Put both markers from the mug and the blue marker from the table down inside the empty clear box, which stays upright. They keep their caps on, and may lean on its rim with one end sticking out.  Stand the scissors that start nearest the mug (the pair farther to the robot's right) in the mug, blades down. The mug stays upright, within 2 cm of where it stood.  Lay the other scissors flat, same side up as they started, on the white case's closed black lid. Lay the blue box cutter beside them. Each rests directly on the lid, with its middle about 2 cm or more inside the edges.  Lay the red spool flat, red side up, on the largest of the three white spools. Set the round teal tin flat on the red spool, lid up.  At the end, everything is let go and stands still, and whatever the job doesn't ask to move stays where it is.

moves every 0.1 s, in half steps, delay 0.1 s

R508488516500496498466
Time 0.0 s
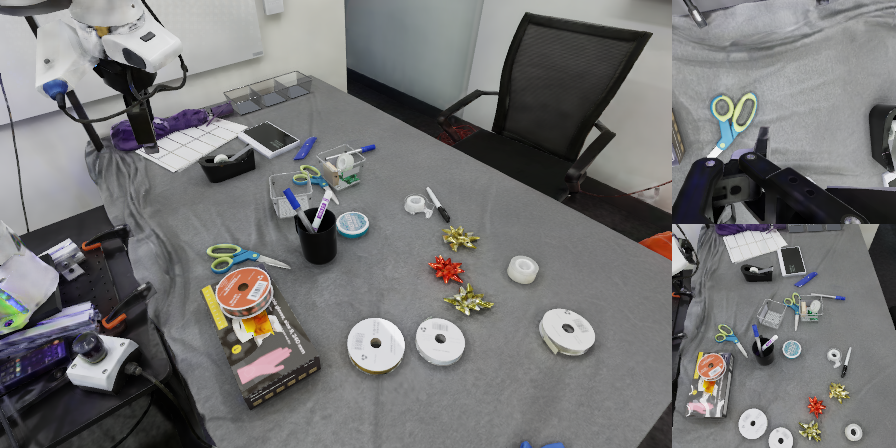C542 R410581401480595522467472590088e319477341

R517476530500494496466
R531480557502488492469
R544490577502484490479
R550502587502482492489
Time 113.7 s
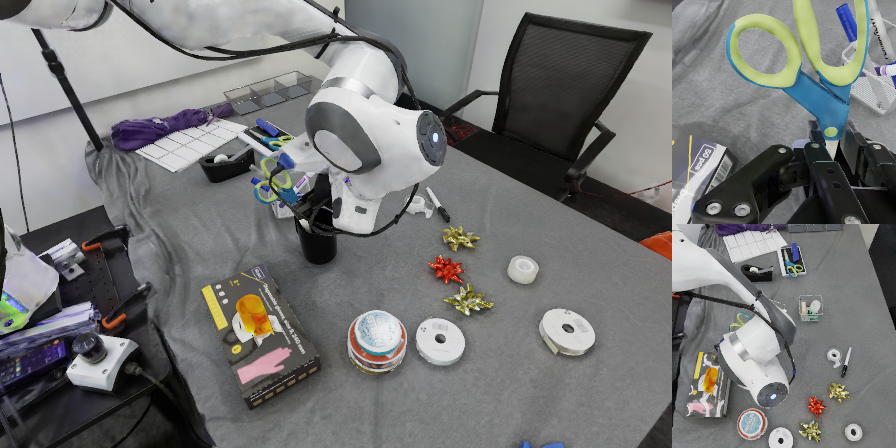C542 R472618395441566546563503578021e410515377

R529558523
R529556523
R529552523502502494490
R529546523502502494490
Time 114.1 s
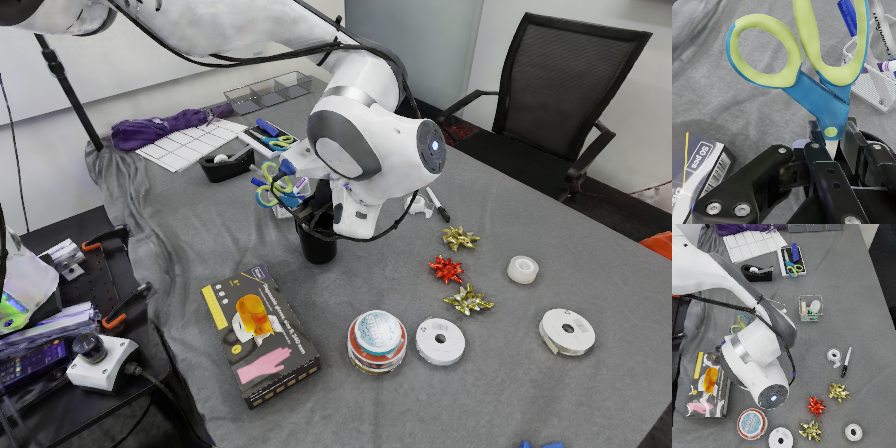C542 R472621395440566546563503578021e410516377

R529540523502502494490
R527538523504502494490
R527538523504502494490
R527538523504502496490
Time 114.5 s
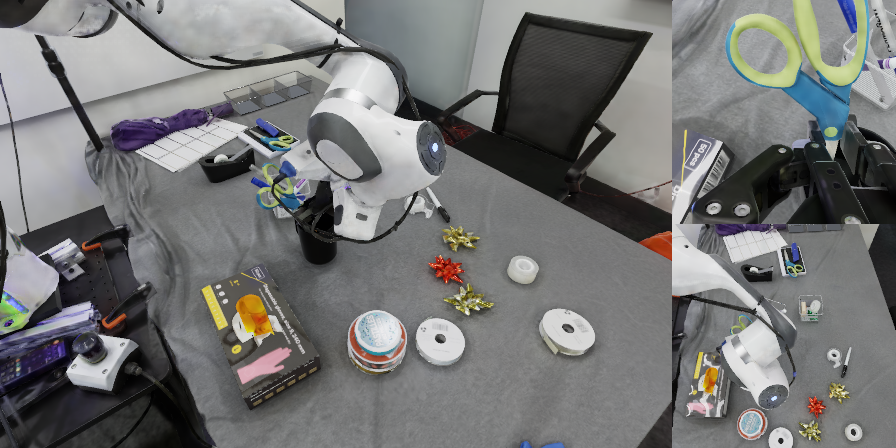C542 R473622396441566546563502577021e411517377

R522534519
R516526510
R510516504
R506504500
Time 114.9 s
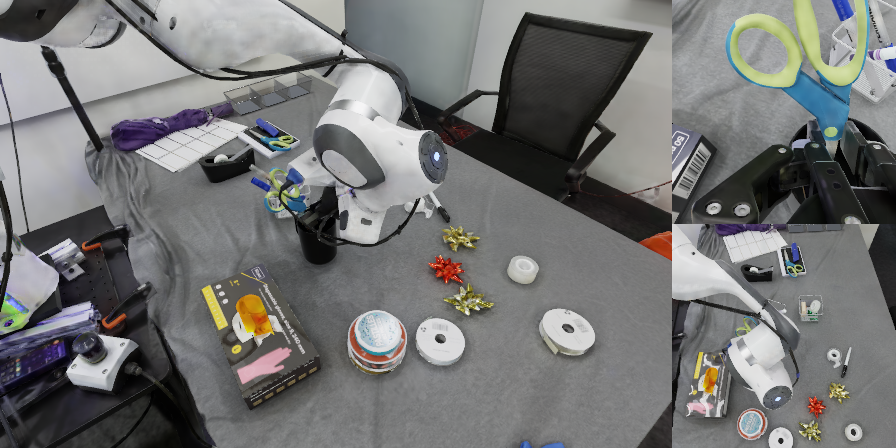C542 R476626398442566548564500577021e412520377

R502500496
R498500496
R496500496
R496500498
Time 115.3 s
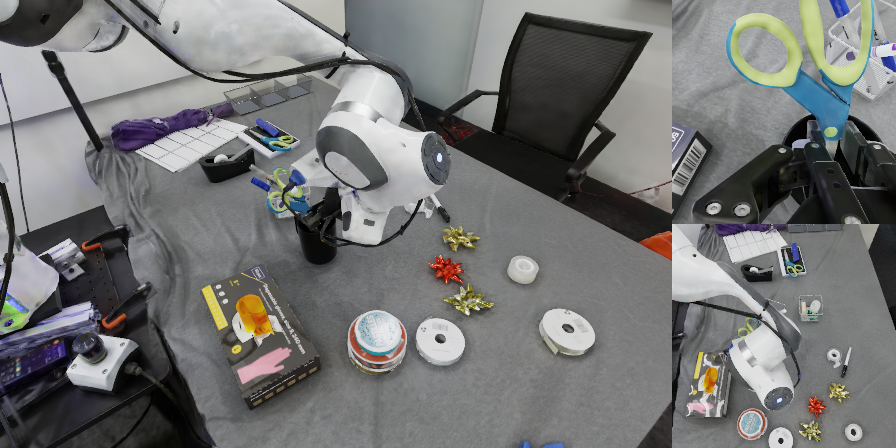C542 R477626398442566548564500577021e413521377

R496500498
R496500498498500500514
R496500498498500500514
R496498498498500500514
R496498498498500500507
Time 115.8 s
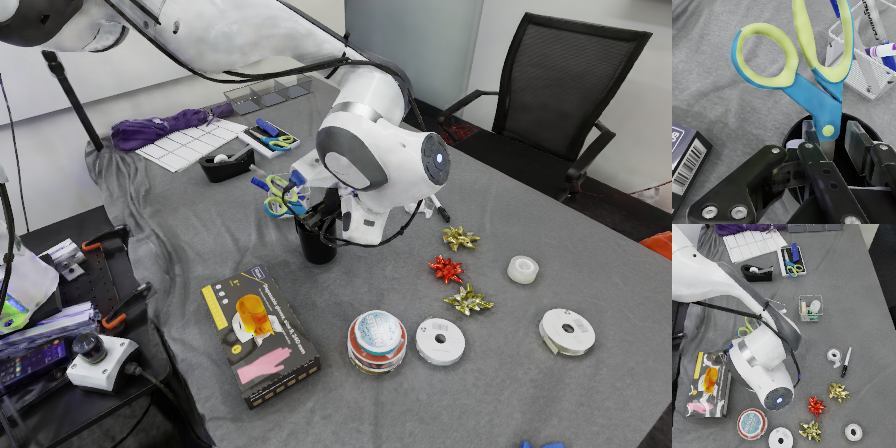C542 R477626398442566548564500577032e413522377

R506486490
R516474482
R533450469
R545428459
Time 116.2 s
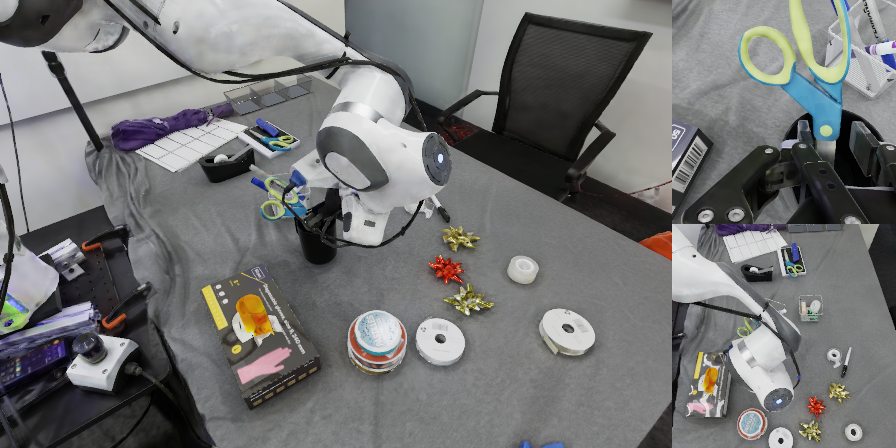C542 R478626397443567548564499577035e413522376

R545406457
R541396461
R531408469
R523422477498496504500
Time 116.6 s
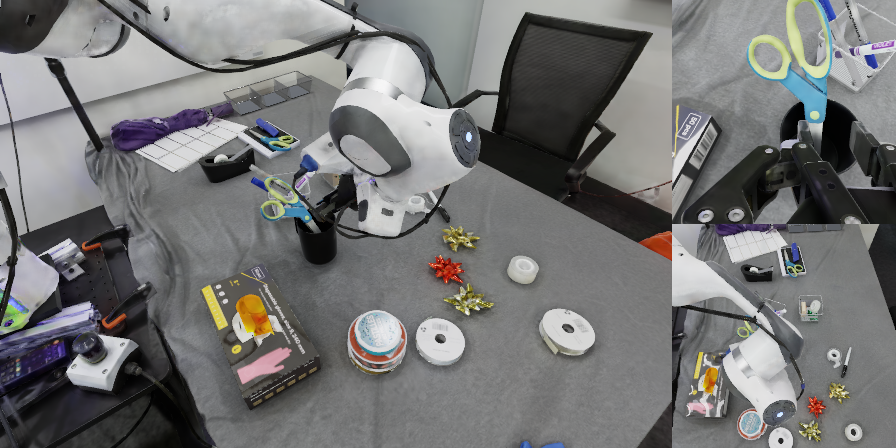C542 R484614392444567549565498576035e414522371

R512448488496496504500
R504470494496496504500
R498486498498496504500
R494492500498496506500
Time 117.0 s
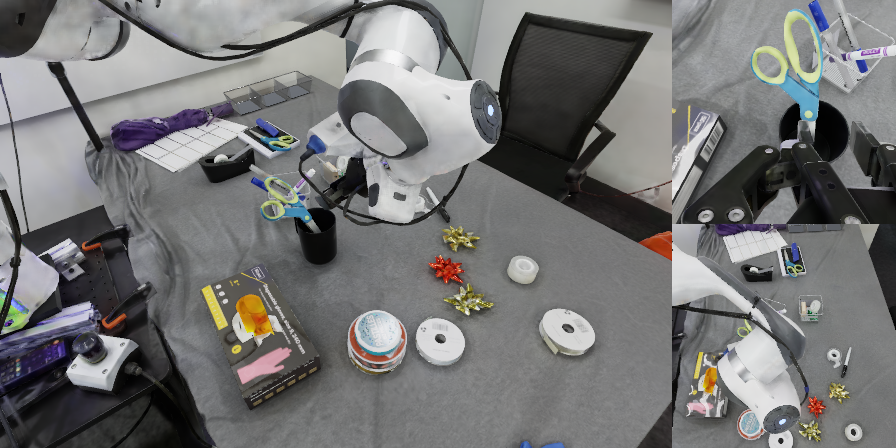C542 R487607389445568549565498576035e414522369

R494494500498496506500
R496492500498496504500
R498494500
R500494498
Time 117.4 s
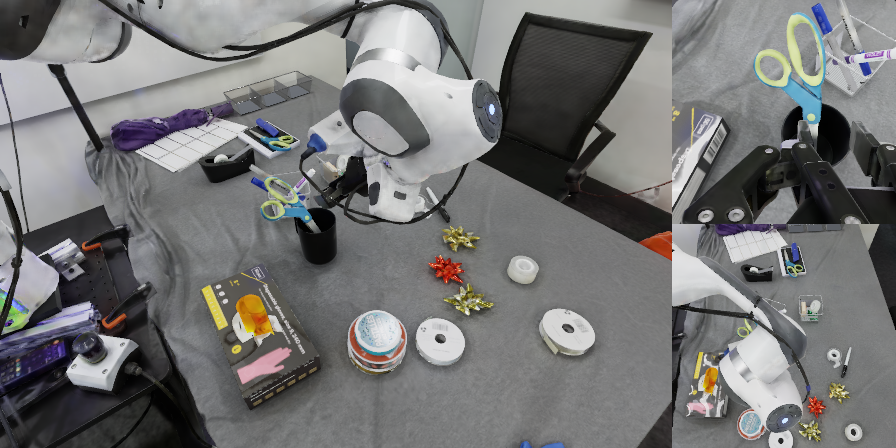C542 R487606390443567548564500577035e415522369

R500496498
hold
hold
hold
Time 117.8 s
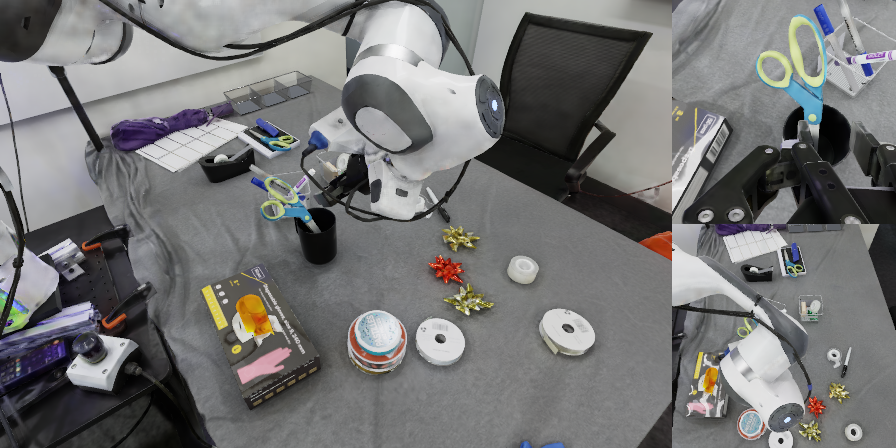C542 R487606389442567547563500577035e415523369

hold
hold
hold
hold
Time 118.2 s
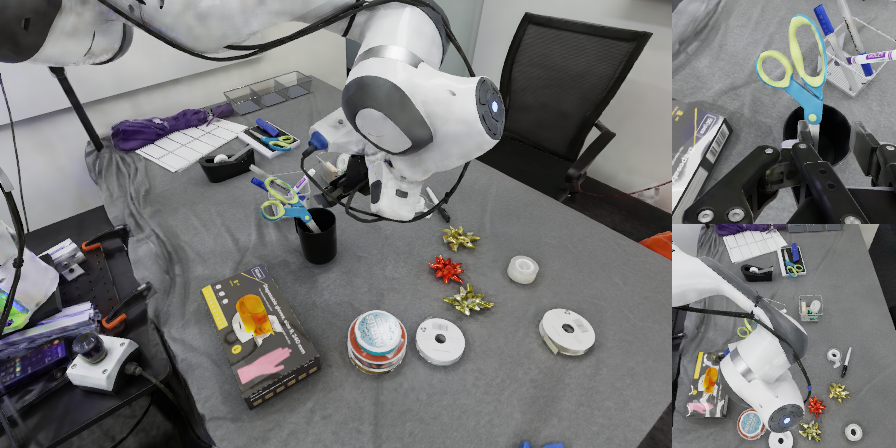C542 R487606389442567547563500577035e415523369

hold
hold
hold
hold
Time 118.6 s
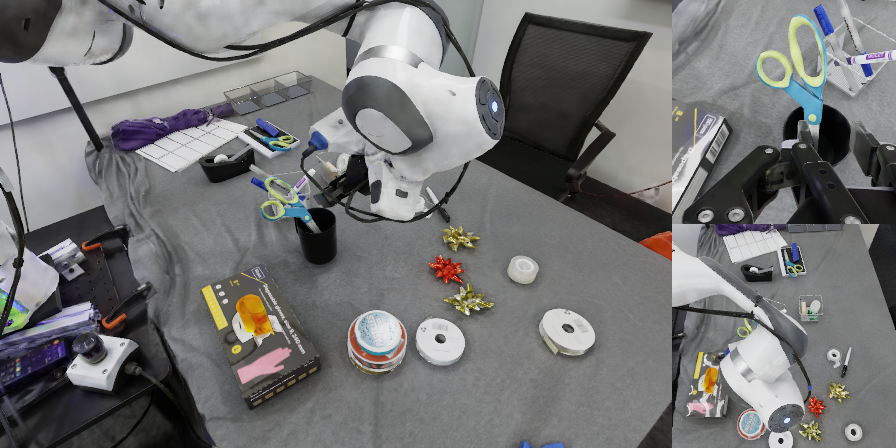C542 R487606389442567547563500577035e415523369

hold
hold
hold
hold
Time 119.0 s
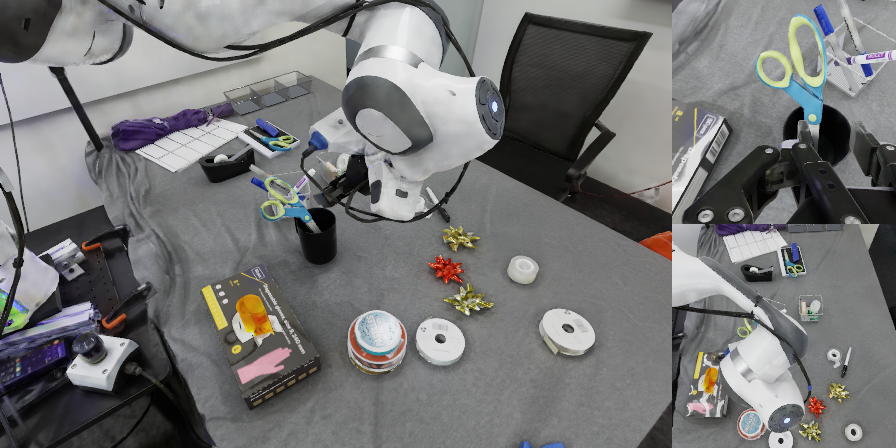C542 R487606389442567547563500577035e415523369

done
